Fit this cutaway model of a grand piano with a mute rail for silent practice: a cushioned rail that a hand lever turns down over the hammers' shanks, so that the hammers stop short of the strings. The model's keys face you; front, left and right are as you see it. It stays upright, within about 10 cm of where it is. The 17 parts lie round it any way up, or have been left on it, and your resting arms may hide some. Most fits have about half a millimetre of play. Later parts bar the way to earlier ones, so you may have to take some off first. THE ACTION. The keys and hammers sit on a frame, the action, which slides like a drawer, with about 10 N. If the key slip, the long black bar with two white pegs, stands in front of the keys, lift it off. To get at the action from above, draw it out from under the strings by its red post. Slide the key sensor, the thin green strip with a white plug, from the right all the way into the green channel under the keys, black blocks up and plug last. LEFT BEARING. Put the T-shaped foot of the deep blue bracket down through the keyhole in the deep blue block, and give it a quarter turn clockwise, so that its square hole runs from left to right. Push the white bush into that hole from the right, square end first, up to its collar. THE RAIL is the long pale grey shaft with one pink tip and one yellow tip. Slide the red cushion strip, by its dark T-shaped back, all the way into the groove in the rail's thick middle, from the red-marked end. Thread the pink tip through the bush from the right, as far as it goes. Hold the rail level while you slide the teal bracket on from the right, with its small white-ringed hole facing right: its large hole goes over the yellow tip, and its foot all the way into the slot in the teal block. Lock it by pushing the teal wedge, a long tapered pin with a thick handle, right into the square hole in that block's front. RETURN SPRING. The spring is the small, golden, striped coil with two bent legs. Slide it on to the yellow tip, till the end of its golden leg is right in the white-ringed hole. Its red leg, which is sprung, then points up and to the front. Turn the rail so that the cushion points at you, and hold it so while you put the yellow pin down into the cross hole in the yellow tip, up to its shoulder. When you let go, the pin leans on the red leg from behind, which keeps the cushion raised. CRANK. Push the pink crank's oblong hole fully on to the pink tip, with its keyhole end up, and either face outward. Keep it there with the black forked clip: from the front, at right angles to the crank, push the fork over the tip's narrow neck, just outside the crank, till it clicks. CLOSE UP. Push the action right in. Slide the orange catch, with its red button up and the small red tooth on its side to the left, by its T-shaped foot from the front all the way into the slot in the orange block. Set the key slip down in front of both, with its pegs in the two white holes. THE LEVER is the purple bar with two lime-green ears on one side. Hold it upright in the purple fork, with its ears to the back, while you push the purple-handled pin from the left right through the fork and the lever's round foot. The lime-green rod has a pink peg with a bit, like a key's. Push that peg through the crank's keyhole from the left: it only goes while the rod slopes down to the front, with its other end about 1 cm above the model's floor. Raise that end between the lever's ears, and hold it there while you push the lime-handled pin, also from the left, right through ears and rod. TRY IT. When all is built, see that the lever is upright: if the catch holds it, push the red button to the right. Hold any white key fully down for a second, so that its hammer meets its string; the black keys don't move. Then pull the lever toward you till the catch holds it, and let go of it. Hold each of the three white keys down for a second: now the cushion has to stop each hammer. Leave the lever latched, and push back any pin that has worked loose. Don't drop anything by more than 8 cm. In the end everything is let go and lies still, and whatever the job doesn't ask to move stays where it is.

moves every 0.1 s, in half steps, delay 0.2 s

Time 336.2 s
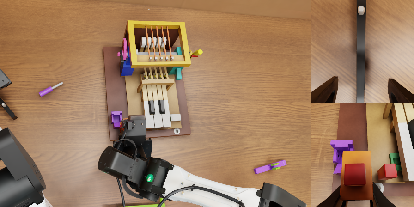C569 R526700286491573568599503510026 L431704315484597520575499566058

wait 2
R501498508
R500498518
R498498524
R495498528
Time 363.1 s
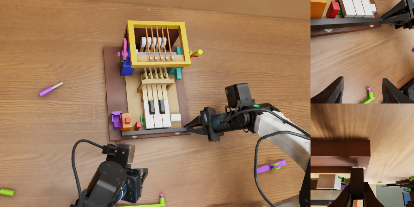C569 R573705290430571495509502400012 L533684259560568543579443479045

R500518496494500499490
R500514496494500499490
R500514496494500499490
R500514498
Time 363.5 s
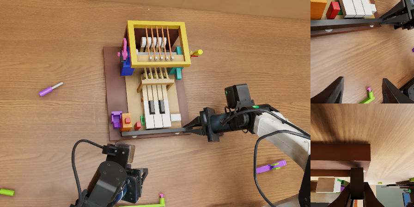C569 R573706290430571495509502400012 L533684259560568543579443479045

R500514498
R500510500
R500504500
R500504500
R500504500
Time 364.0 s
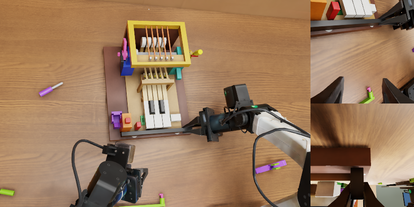C569 R573707290430571494509501400012 L533684259560568543579443479045

R500504500
R500504500
hold
R500504500
hold
R500504500
R500504500
R500504500498498500525
R500504500498498500525
R498500502500498500518
R493490509508498503500
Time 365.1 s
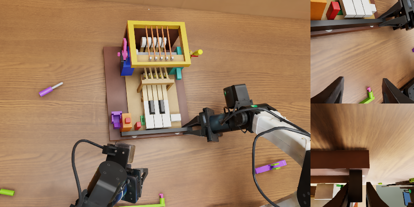C569 R573709290430571493508498400027 L533684259560568543579443479045

R491488509508498503500
R493488505506498503500
R495490508
R495490508
R520450520514500501500
R545410535520500502500
R576394526530498487500
R597402514537496474500
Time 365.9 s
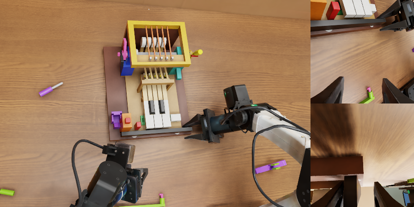C569 R576707289431572492508496400036 L533684259560568543579443479045

R613442476531492455500
R625474459528492445500
R632498449523490436500
R636514434515492431500
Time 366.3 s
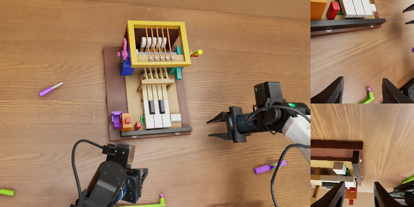C569 R591693289442582503508509401036 L533684259560568543579443479045

R636520426509492429500
R637518420505492428500
R636514414499492428500
R632514407495492429500
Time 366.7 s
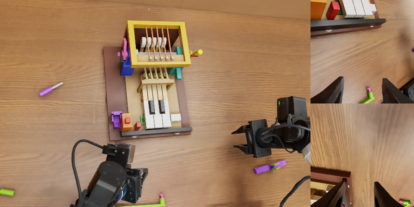C569 R613693279476596512515516403036 L533684259560568543579443479045

R629518405489492431500
R623524402485494432500
R594540425483494450500
R567552451485496466500
